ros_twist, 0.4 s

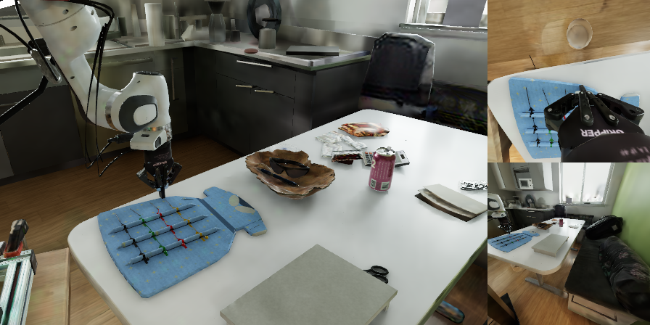R 387 439 23, 0 0 -100, 98 22 0, 0. Camera 277 -510 572, 32 84 -44, 93 -36 0

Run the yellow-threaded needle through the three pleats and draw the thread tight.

twist: {linear: {x: -0.004, y: 0.006, z: -0.001}, angular: {x: 0.00, y: 0.00, z: 0.00}}
gripper: {position: 0.000}
